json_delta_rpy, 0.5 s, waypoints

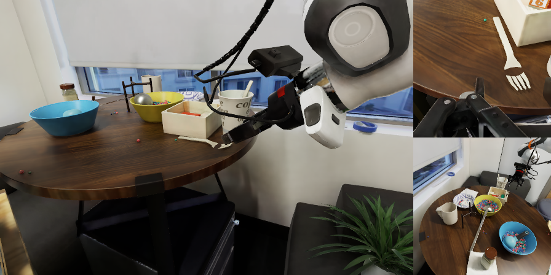R 510 -218 51, -9 80 -59, 99 11 -1, 63. Camera 161 -481 246, 64 64 -42, 70 -71 -2

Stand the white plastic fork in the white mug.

{"arm": {"position": {"x": -1.1, "y": 36.0, "z": -37.8}, "rotation": {"roll": -1.5, "pitch": -0.4, "yaw": 1.4}, "grip": 0.72}}
